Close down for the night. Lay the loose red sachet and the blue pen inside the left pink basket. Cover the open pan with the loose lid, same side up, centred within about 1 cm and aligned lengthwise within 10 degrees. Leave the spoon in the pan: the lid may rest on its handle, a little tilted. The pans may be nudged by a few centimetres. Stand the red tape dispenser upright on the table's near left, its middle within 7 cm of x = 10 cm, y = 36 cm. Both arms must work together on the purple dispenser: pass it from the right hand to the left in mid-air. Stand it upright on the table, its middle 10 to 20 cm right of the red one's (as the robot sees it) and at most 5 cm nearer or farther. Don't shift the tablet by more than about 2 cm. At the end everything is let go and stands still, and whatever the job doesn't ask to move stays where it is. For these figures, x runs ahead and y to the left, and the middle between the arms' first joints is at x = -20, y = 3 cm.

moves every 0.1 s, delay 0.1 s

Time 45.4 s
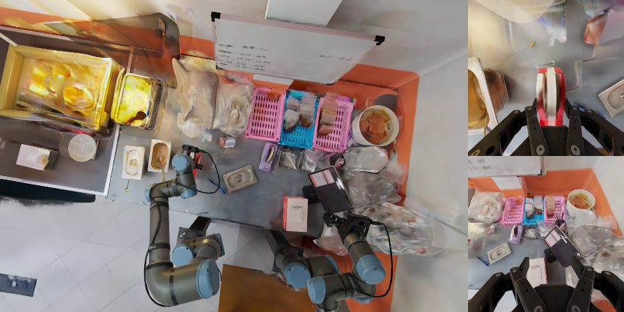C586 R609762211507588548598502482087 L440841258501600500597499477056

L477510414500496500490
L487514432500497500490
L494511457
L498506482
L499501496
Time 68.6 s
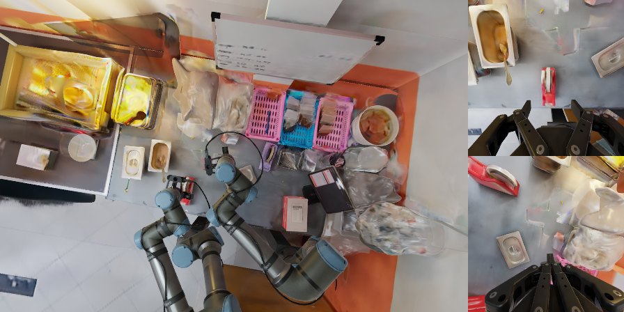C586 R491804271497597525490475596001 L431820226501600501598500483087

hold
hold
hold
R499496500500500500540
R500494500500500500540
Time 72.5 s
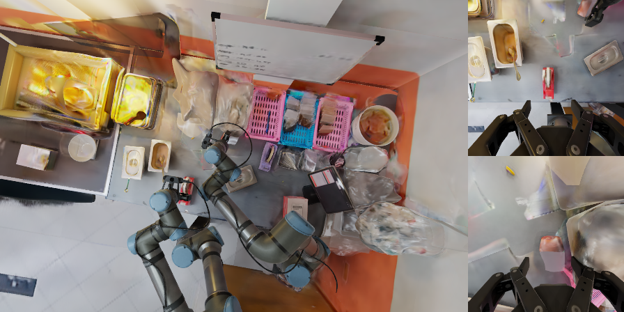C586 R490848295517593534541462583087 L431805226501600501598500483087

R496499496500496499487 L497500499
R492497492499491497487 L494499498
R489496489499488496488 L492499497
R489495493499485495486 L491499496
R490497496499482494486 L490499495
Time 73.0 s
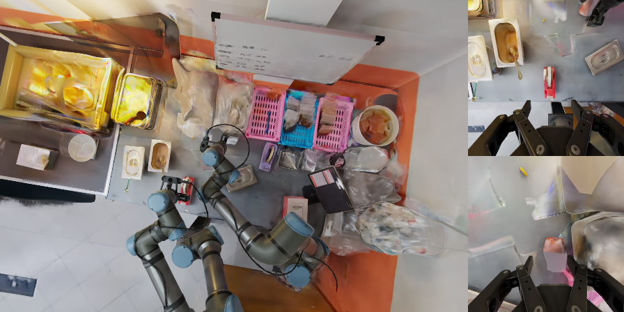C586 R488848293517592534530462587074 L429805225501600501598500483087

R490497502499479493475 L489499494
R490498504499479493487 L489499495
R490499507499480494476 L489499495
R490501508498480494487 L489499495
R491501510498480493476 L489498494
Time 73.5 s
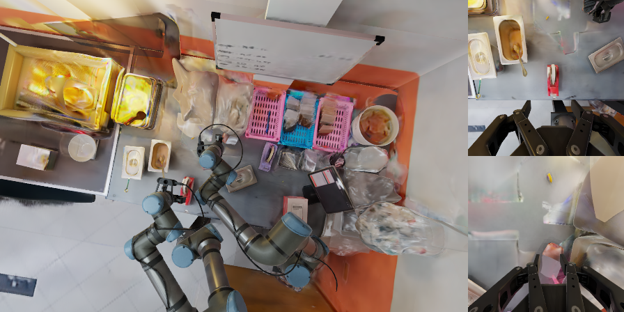C586 R484847294515592537498463593040 L424805223501600501598500483087

R491502510498479493487 L488498495
R495501507499487495489 L492499497
R495502507500488496488 L496500499
R495501508500488496488 L500500499
R494502508499486496488
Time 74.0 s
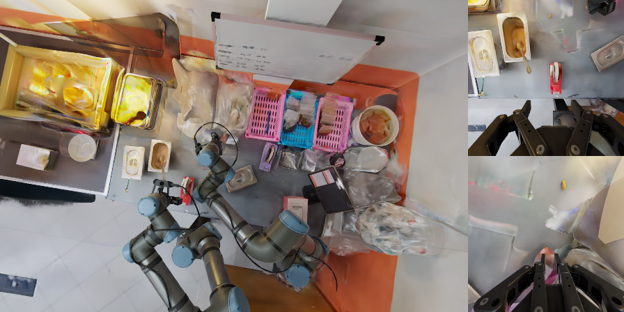C586 R481848298513591539471466590017 L421805222501600501598499483087

R495501507499488496500
R496502507499488496500
R496502508499488496500
R498502506499491497500
R498502505499493498496
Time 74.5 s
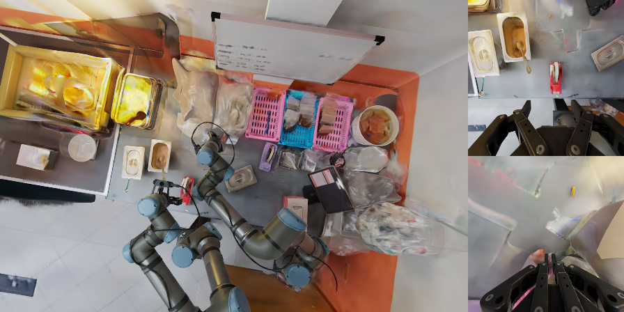C586 R479848301512591540452470582010 L421804222501600501598500483087

R498502505500493498500
R497502506500492498500
R498501505500493498500
R498501505499494498500
R498501504499494498500
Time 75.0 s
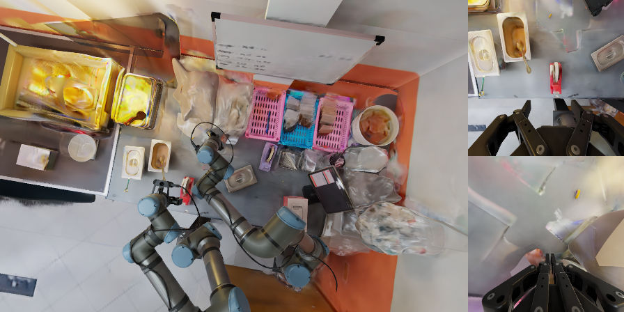C586 R478849303510591541442472577006 L421804221501600501598500483087

R499501503499496499500
R499501502500497499500
R499501503500497499500
R498501503500496499500
R498501503500496499500
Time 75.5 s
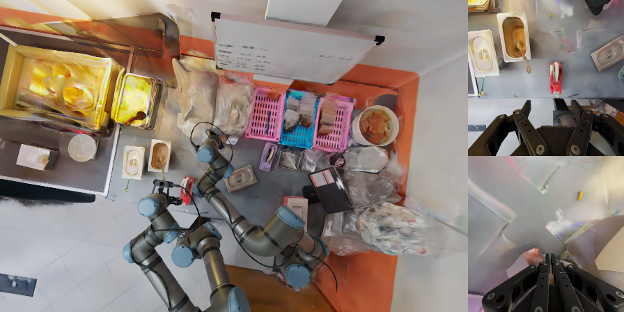C586 R477849304510591540436474573006 L421804221501600501598500483087

R499501503500497499500
R499501503500496499500
R499501503500496499500
R499501503500496499500
R499502503499497499500
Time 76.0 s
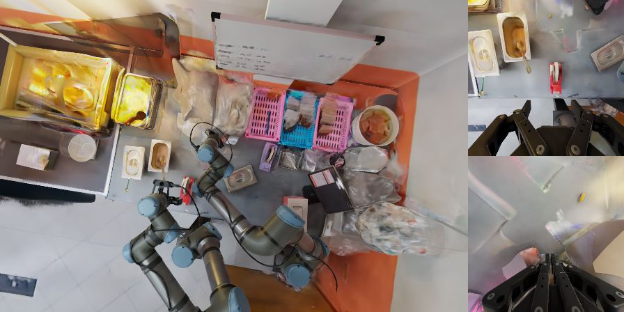C586 R477850305509591541432476569006 L421804221501600501598500483087

R499501504500497499500
R499501503500496499500
R500501502500497499500
hold
hold
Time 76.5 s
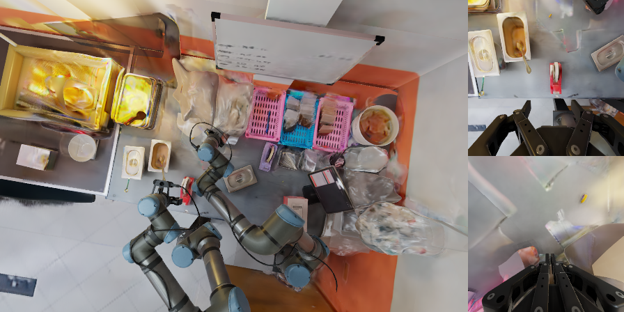C586 R476850306508591541428477565006 L421804221501600501598500483087

hold
hold
R500506503501500499500
R501511505503500498500
R502514508504500498500
R502514507504500498500
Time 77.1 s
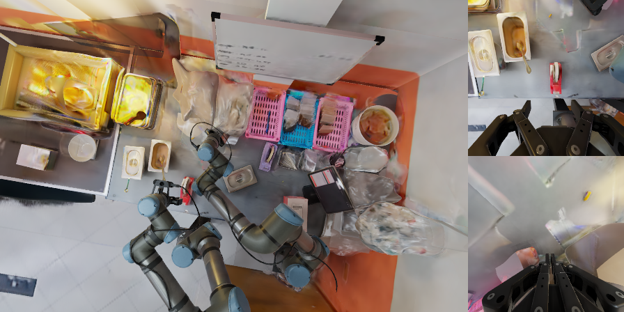C586 R477852308510590543428477565006 L421804221501600501598500483087

R503515506504501498500
R503515506504501498500
R504515505504500498500
R505514504503500498500
R509509499
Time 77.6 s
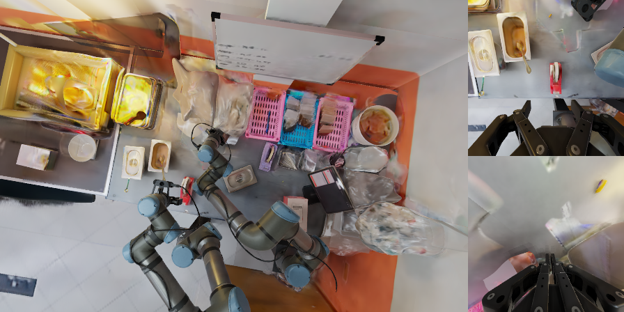C586 R478858311512587548428475564006 L421804221501600501598500483087

R511504494
R513500491
R513497492
R513498492
R513498492
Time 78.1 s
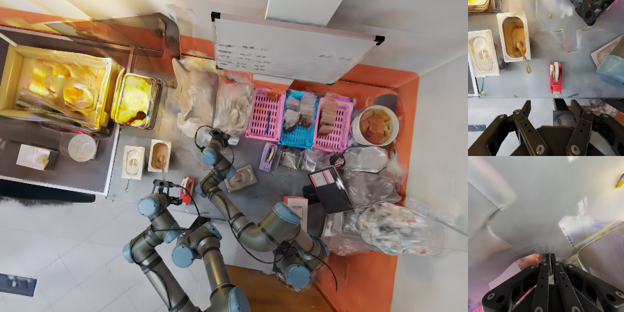C586 R483861308514586549427475564006 L421804221501600501598500483087

R513498492
R512498492
R512498491
R512498490
R512497490
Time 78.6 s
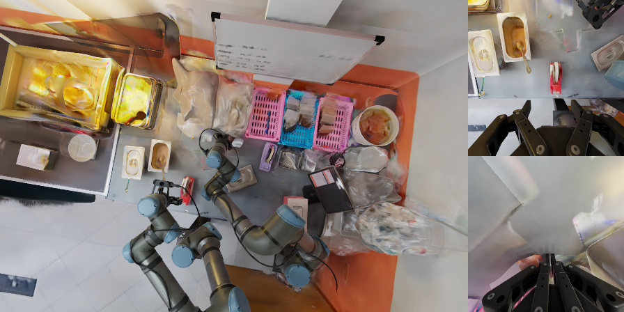C586 R489861304514586549427475564006 L421804221501600501598500483087

R512498490
R511498490
R511498490
R511498490
R512498490
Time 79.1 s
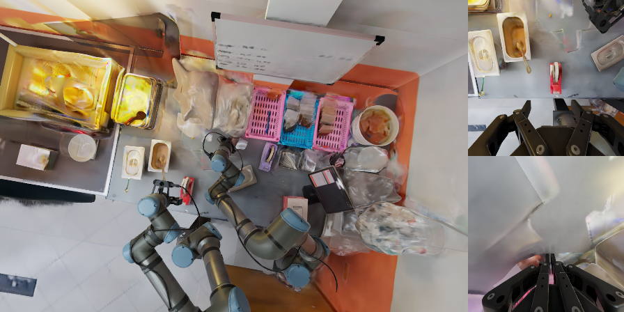C586 R494861299514586549427475564006 L421804221501600501598500483087

R512498490
R512498490
R504489489500503502500
R497480488499507504500
R492472487498509506500
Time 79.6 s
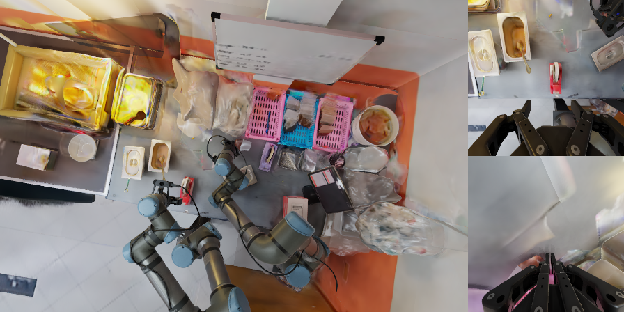C586 R499859295514587548429475566006 L421804221501600501598500483087

R491472488498509506500
R495474489498511506500
R497477489498513507500
R502485492497516509508
R503491494496517511508
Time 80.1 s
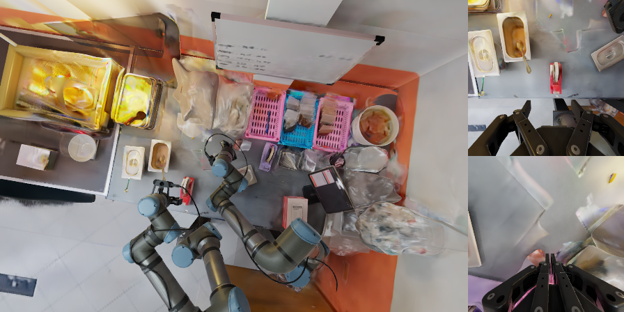C586 R496848289513590543445471578006 L421804221501600501598500483087

R506496496496519511515
R507497496496519511508
R509498496496519511516
R509498497496518511509
R509497496496518511516
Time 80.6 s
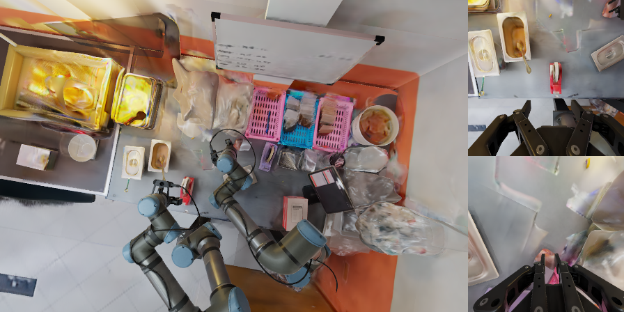C586 R499847287508594533475469592027 L421804221501600501598500483087

R509498496496519510508
R509498496496519511515
R509499496496519511508
R509498496496518511515
R508498496496518510508
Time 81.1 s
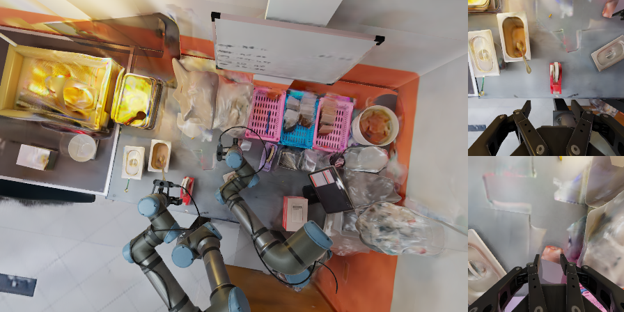C586 R503847285501597526508474596047 L421804221501600501598500483087

R506498497497512507507
R505498497498511506508
R505498497498511506508
R506498498498512507508
R506498498497511507508
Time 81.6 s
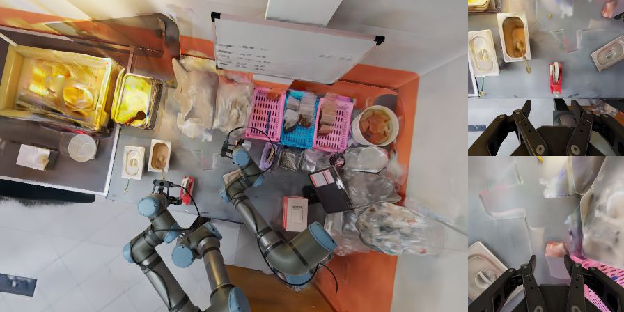C586 R506847284495597522531481593063 L421804221501600501598500483087

R505499498498510506508
R505499498498510506507
R504499498498509505500
R504498498498508505508
R503498498498507504508
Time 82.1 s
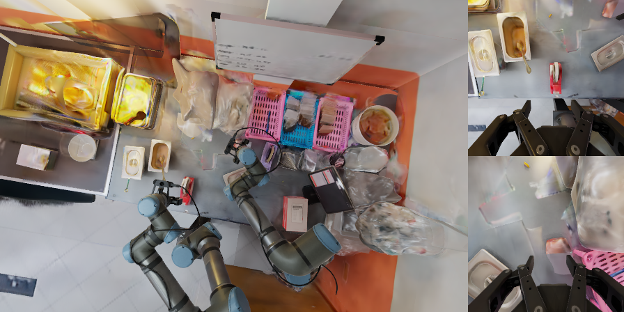C586 R508847283489597520547488588071 L421804221501600501598500483087

R503498498499507504508
R503498499499506503500
R503498499499506503500
R503498499499505503500
R502499499499504503500
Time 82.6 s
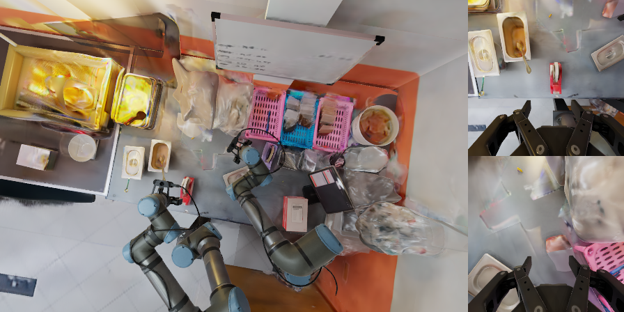C586 R510847282486597519556492583080 L421804221501600501598500483087

R502499499500504503508
R502499499499504503508
R502499498499505503507
R502498499499505503500
R502498499499505503500
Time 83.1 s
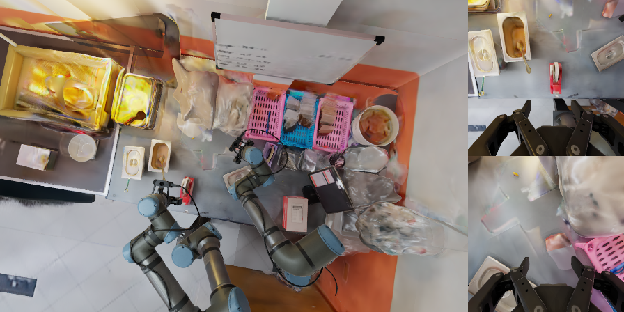C586 R511847282482597518561496579087 L421804221501600501598500483087

R503498499499505503500
R503498499499505503500
R502499499500504502500
hold
hold
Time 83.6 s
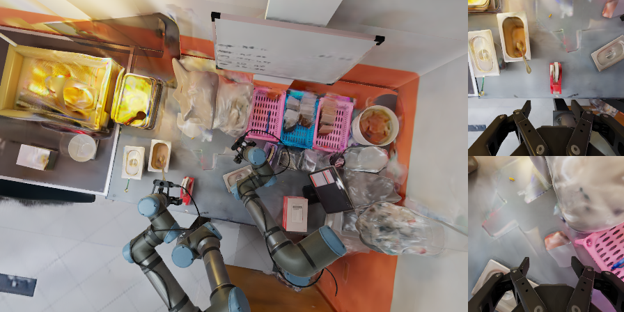C586 R512847281480596518567500574087 L421804221501600501598500483087

R500498500
R500498500
hold
hold
hold
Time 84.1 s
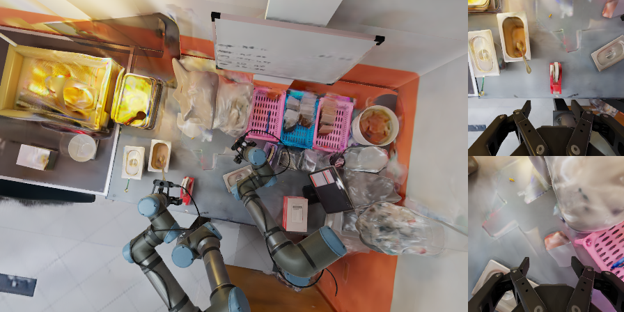C586 R512847281480596519567500574087 L421804221501600501598500483087

R500501502503494500500
R500503505506489499500
R500503505506490499500
R501504504505492499500
R501504504505491499500
R500505504506490499500
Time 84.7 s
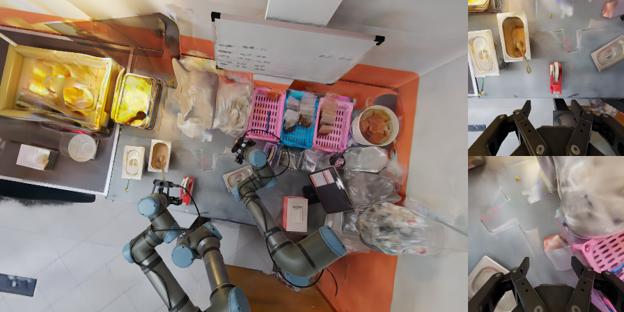C586 R512847283478595523557493582087 L421804221501600501598500483087

R501504504506491499500
R501505504505492500500
R500504504505491499500
R500504504504493500500
R501504502503493499500
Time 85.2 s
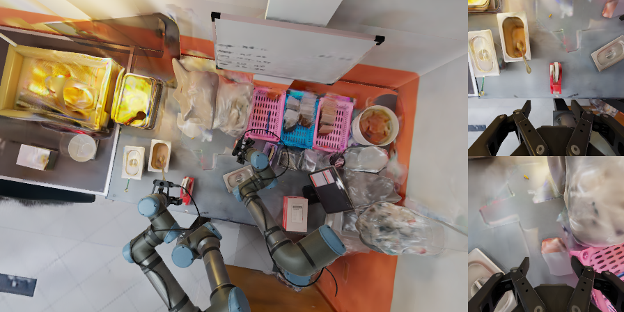C586 R512848285475593528545485588087 L421804221501600501598500483087

R501504502503494500500
R501503502503494499500
R500503503503495500500
R500503503503495499500
R501504502503496500500
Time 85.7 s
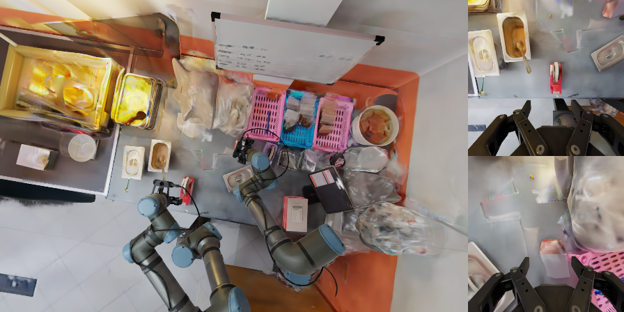C586 R512849286473591531536480591087 L421804221501600501598500483087

R501503502503495500500
R501504502503495500500
R500503503503494499500
R501504502503495499500
R501503503503495499500
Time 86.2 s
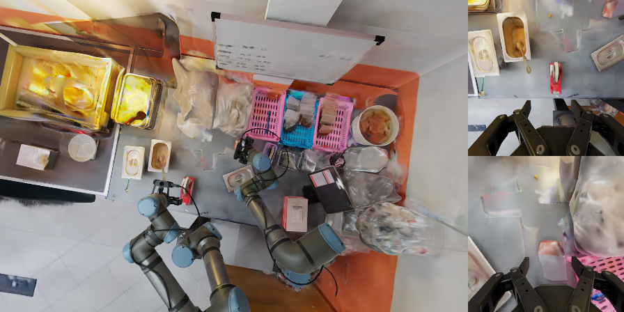C586 R512850287471590533529475593087 L421804221501600501598500483087

R501503502502495500500
R500503502501497500500
R500502500
hold
hold
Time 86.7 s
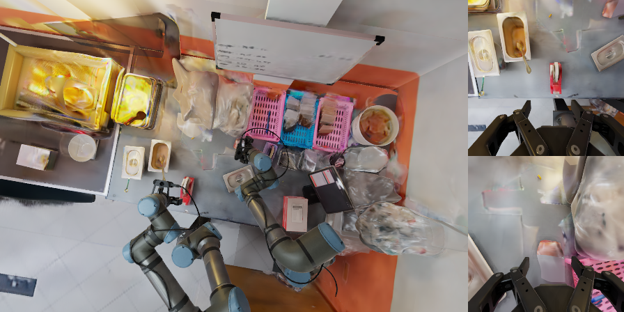C586 R512850288470589534524473593087 L421804221501600501598500483087

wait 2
R499505502
R497510504
R496513505
R495512505
R496512504
R495512505
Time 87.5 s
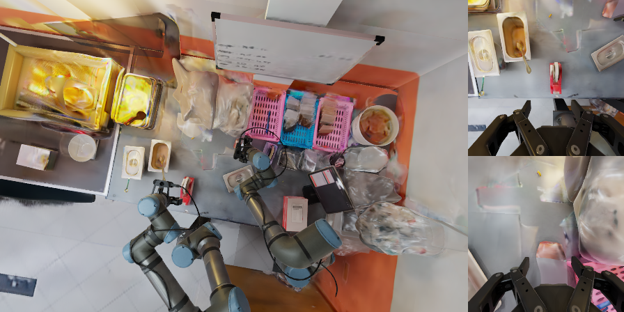C586 R511855289470589534524473593087 L421804221501600501598500483087

R496511504
R496510504
R497508503
R497507503
R498504502500500500460
